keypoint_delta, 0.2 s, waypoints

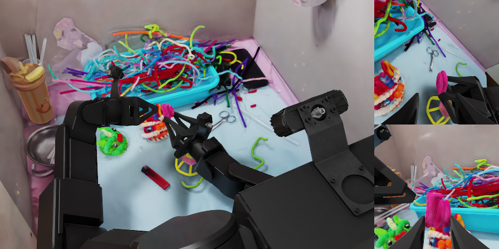R -38 811 683, -64 -16 75, 72 19 66, 28. L -94 776 684, 79 42 44, 61 -58 -54, 40. Camera 929, 0 77 63, 100 0 0

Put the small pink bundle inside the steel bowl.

R500501505503501502496498496 L506503503503495496499502500
